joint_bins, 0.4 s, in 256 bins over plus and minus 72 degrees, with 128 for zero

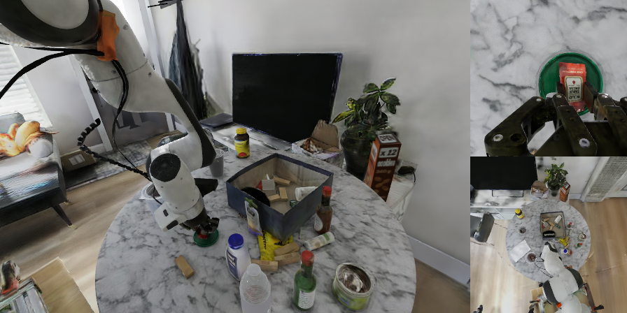R joints 2 34 7 -128 128 177 33, 473 37 32, 29 15 -94, 44 -90 -1, 29. Camera 158 -406 587, 66 58 -47, 62 -78 -8

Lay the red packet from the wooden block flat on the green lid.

127 128 129 128 129 128 127 0
